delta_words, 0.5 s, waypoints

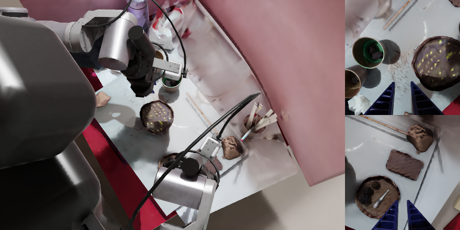R 85 1065 181, 19 91 35, 86 2 -51, 14. L -43 1048 417, 29 96 -4, -16 1 -99, 24. Camera 1208, 1 95 30, 100 -1 0

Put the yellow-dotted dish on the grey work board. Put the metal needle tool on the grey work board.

R left 79 down 74 near 2 tipnear 2 cw 37 tipleft 2 close 1 L right 6 down 17 near 25 tipnear 1 ccw 5 tipright 1 close 1
